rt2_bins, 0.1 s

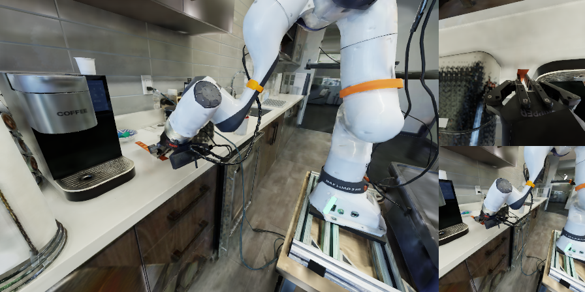R 564 292 68, 70 -10 -71, 14 99 0, 17. Camera 90 635 354, 49 -77 -40, -83 -55 5

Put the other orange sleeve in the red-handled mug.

0 128 128 128 128 128 128 255
